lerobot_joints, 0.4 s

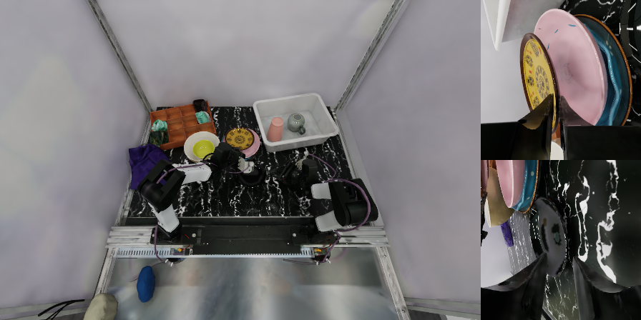R joints 8 84 16 35 -30 53, 284 -154 57, 65 60 -47, -11 -54 -83, 29. L joints -38 100 48 23 6 76, 388 28 108, 63 -61 -47, -52 11 -84, 4. Camera -178 15 971, 51 0 -86, 0 -100 0
{"right_j1.pos": 8.4, "right_j2.pos": 84.5, "right_j3.pos": 16.4, "right_j4.pos": 34.8, "right_j5.pos": -30.2, "right_j6.pos": 53.1, "right_grip.pos": 34, "left_j1.pos": -37.9, "left_j2.pos": 100.1, "left_j3.pos": 48.2, "left_j4.pos": 23.5, "left_j5.pos": 5.8, "left_j6.pos": 76.4, "left_grip.pos": 5}

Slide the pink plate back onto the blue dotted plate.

{"right_j1.pos": 8.4, "right_j2.pos": 84.5, "right_j3.pos": 16.4, "right_j4.pos": 34.7, "right_j5.pos": -30.0, "right_j6.pos": 53.4, "right_grip.pos": 35, "left_j1.pos": -38.2, "left_j2.pos": 107.2, "left_j3.pos": 49.6, "left_j4.pos": 27.1, "left_j5.pos": 5.5, "left_j6.pos": 76.4, "left_grip.pos": 0}
